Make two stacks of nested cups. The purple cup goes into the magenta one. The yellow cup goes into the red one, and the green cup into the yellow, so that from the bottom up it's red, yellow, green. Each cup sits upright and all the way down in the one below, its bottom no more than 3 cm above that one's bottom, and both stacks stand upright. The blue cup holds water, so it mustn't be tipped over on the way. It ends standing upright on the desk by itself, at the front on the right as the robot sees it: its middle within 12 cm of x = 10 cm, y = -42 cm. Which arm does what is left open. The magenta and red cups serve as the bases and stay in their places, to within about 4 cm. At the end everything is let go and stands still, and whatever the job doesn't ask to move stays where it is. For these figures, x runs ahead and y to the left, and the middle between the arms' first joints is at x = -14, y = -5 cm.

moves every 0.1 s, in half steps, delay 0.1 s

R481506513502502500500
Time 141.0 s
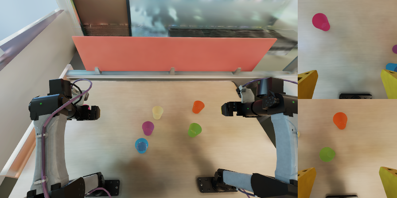C551 R605630337499587549600500501093 L426633332499590544600499504093

R462512526502504500500
R429522548506506500500
R410528565510510501500
R387538578510508501500
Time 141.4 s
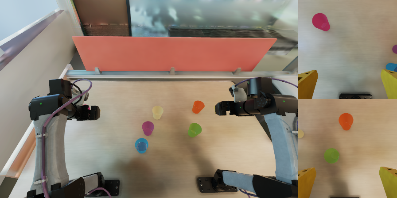C551 R593633341497587550600501505093 L426633332499590544600499504093

R377544585510506501500
R371546585508500500500
R369550583508498502500
R369552581508496502500
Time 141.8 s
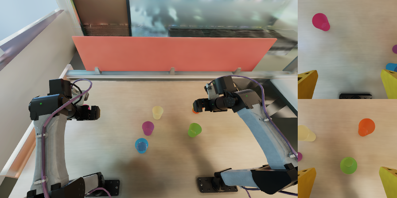C551 R570642352493587548599501512093 L426633332499590544600499504093

R365550580510494503500
R363550580510492503500
R361542582512492503500
R363542582514492505500
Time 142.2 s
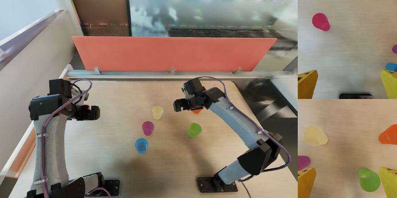C551 R548656362490589545598500521093 L426633332499590544600499504093

R365548580514492505500
R373560575514492505500
R380568573514494505500
R404566559512496503500
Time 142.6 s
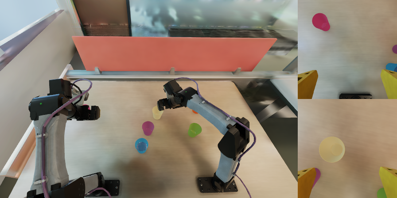C551 R529667370487588545596501527093 L426633332499590544600499504093

R423562550512498505500
R456548532510500503500
R477538521506502500500
R489522513506504500500
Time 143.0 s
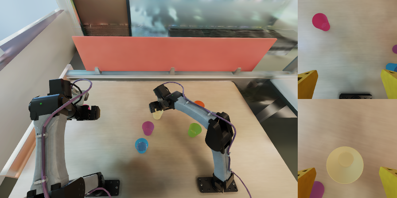C551 R519678376484587546595501530093 L426633332499590544600499504093

R494522508
R496522504
R498520502
R498520502
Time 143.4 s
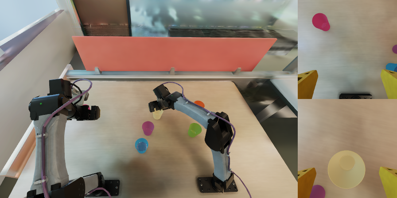C551 R518678377484586547595502530093 L426633332499590544600499504093

R498520500
R498518500
R500512498
R500504500
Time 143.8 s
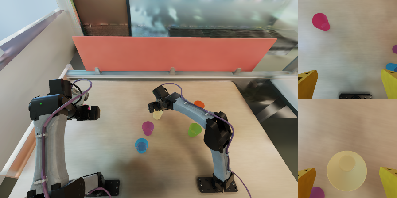C551 R518681377486587547596500529093 L426633332499590544600499504093

hold
hold
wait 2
R496514502
R494528504502498502500
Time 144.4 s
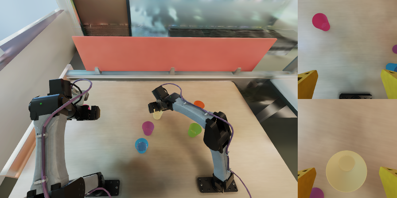C551 R518681377486587548596500528093 L426633332499590544600499504093

R494546504
R494556502502498502500
R496546500500498500500
R498534498
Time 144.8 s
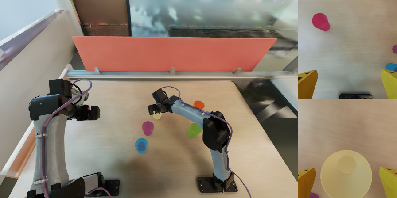C551 R518690376487587547596499528093 L426633332499590544600499504093

R496514500
R496506500
R496498502
R496498502
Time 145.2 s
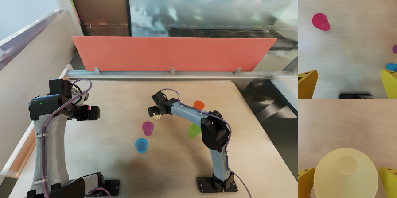C551 R518692376486587547596500529093 L426633332499590544600499504093

R498498500
hold
hold
R500498498498500498460
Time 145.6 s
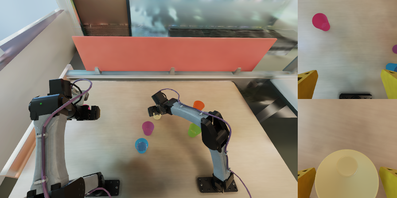C551 R518692376486587548596500529093 L426633332499590544600499504093

R500498498498500498460
R500498498498500498460
R500496498498500500460
R502474496498500498460
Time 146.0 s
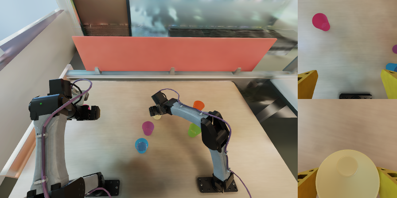C551 R518692376486587548596500529076 L426633332499590544600499504093

R506450494496500498490
R520408493494500496490
R534376494494500496490
R572358500496502498490
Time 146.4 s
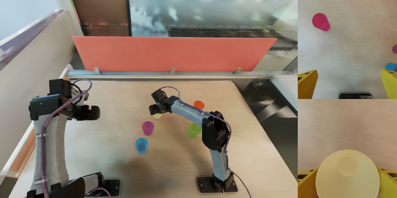C551 R518684376487588546596499529076 L426633332499590544600499504093

R604352504
R645364514500506502490
R661372523504506504490
R665400520506504506490
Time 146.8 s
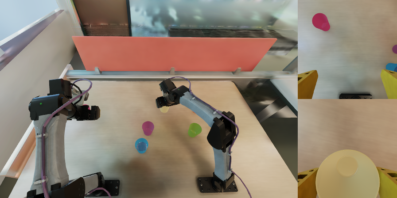C551 R536668381491588547597498524076 L426633332499590544600499504093

R661428517504502506490
R660458511502500504490
R660474509500500504490
R654480509502498504490
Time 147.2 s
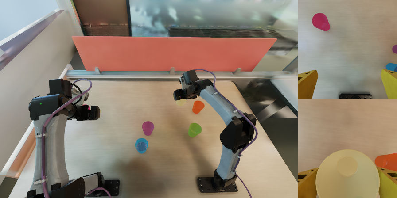C551 R560662386494588548598498517076 L426633332499590544600499504093

R648474512504498504490
R626472511508498506490
R603472512510496507490
R570480506510496507490
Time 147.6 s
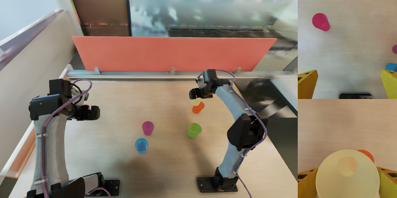C551 R588664390497589546599497511076 L426633332499590544600499504093

R546486505508498506490
R520486503508496506490
R506484504508496506490
R502484504508496504490
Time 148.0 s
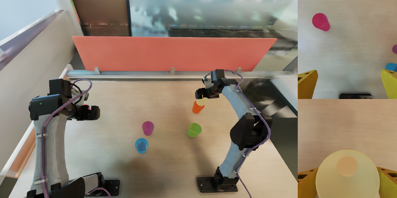C551 R594665390497589546599498511076 L426633332499590544600499504093

R502484504508496504490
R502484504508496504490
R504484504508498504490
R504486502508498504490
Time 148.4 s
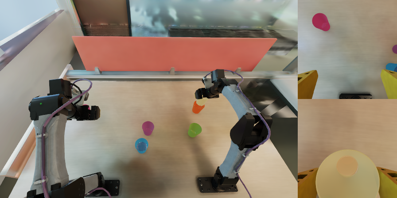C551 R594665390496589546599498512076 L426633332499590544600499504093

R504484500508500504490
R500482500506498502490
R498478500506500500490
R498478500506500500490
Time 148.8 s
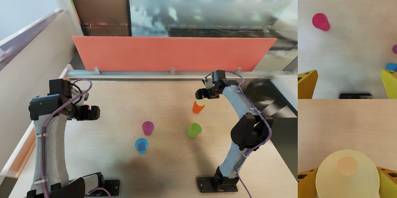C551 R594665390495588547599500512076 L426633332499590544600499504093

R498484500
R498492500
R500502500
R500504500
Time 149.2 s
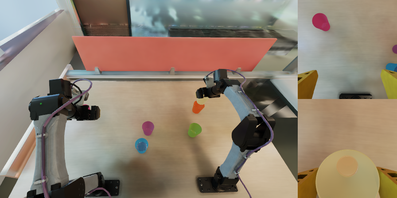C551 R594662390495587549599499512076 L426633332499590544600499504093

R500504500
R500504500
R500504500
R500504500
R500504500
R500504500
R500504500
R500504500
R500526508502500500490 L518506507502498500500
R501548516504500500490 L537514512504496500500
R501572518506500500490 L573524524508494500500
R501580520508500498490 L594524535514490501500
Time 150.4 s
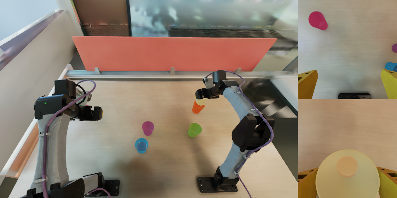C551 R594668391495587549599499512076 L432637333500591541600500502093

R501576518508500498490 L614526543518492499500
R501568514506500500490 L625532547520494497500
R501556512 L632540546518498495500
R500552506500500500490 L635544548518502495500
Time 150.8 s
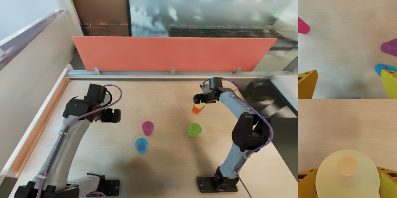C551 R594678391495586550599499512076 L455645336503590544600499494093

R500544504 L637550550516504495500
R500540502 L641560552514506495500
R500542500 L639568552514506495500
R500542498494500500490 L639570550514506495500
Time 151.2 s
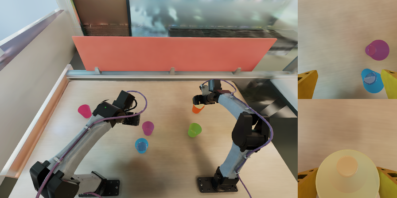C551 R594681391495585552599499512076 L478656340508589545599499484093

R500538496492500500490 L630576546514506495500
R500536496492500500490 L622580541514506495500
R500534494492500500518 L592582533512504495500
R500534492490500499518 L571578528510502497500
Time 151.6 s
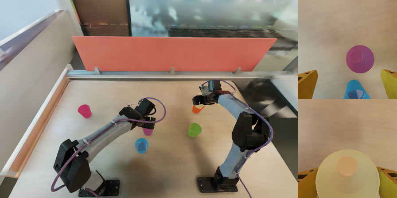C551 R594681391495585552599499512076 L497671343511589545597500476093

R501512488488500499515 L537564518506500498500
R499492484488500499500 L520554509504498502500
R494452466488500499500 L510532507
R487414451490502499500 L508516506
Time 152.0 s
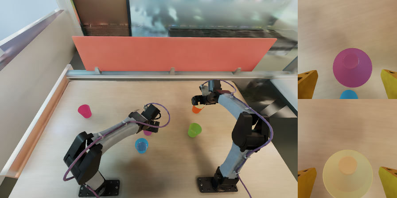C551 R594680391495586550599499512092 L500680344511589545597500475093

R473414408494504500500 L508508506
R457420373500506500500 L506506506
R443456338500506500500 L506508504
R444496326494508498500 L504508504
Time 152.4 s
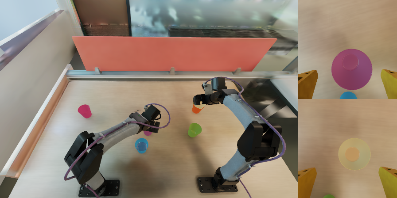C551 R588665375493584553599501512092 L501680344511588546597500475093

R453532339492510498500 L504508502
R458546355494510498500 L500506502
R470562392496508498500 L500504500
R478568429502506498500
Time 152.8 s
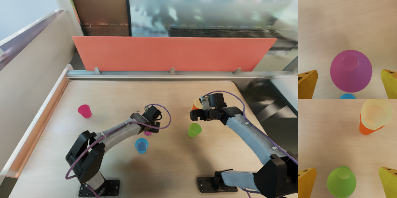C551 R578671349492586550599502514092 L501681345510588547597501476093

R492568463500506496500
R499564478498504494500
R504534494500504494500
R504516502502504496500
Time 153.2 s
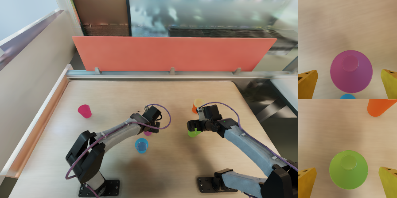C551 R577681343492588548599502513092 L501682345510588547597501476093

R504506504504502496500
R504506502
R506508498
R506510498
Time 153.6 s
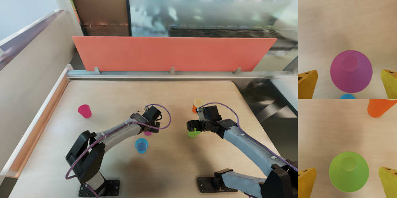C551 R577680344492587549599502513092 L501682345510588547597501476093

R504508496
R502504498
hold
hold
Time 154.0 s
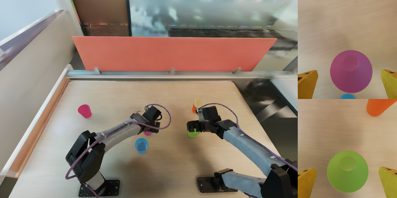C551 R577681343494587549599500513092 L501682345510588547597501476093

hold
hold
hold
R498514502 L506512504500500498500
R498528504504502500500 L514526509
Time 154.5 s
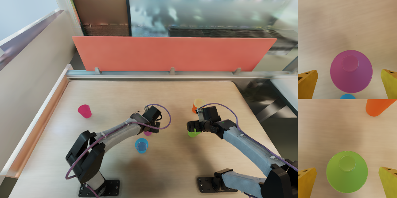C551 R577682343494587550599500512092 L501682345510588547597501476093

R496540506 L513538511502500496500
R495546510504500502500 L514544509
R497538510502500500500 L506534504502500496500
R500538502498500500500 L504524502500500496500
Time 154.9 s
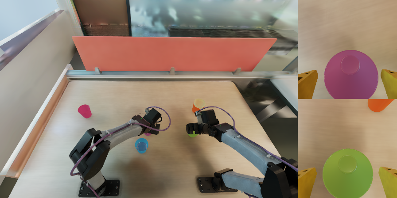C551 R577688343494586550599499512092 L501690344509589546597502476093

R500524502 L506510504
R500514502 L506502504
R500508504 L506500504
R500508502 L506498504
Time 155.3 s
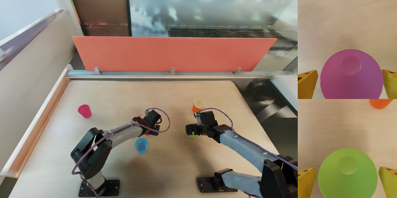C551 R577690343494586551599500512092 L501691345510588546597502476093

R500510500 L504500502
R502510500 L504500502
R502508500 L504500502
R502506500
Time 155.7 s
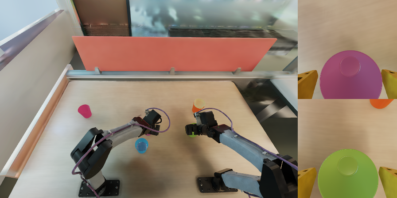C551 R577691343495587550599499512092 L502691345510588546597502476093

hold
hold
hold
hold
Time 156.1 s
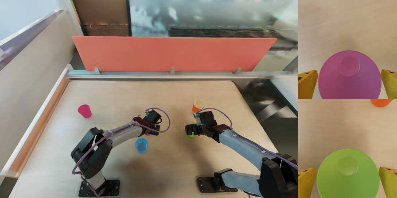C551 R577691343495587549599499512092 L502691345511588546597501476093

hold
hold
R498498500500500500460 L500498502502500500460
R498498500500500500460 L500496502502500500460
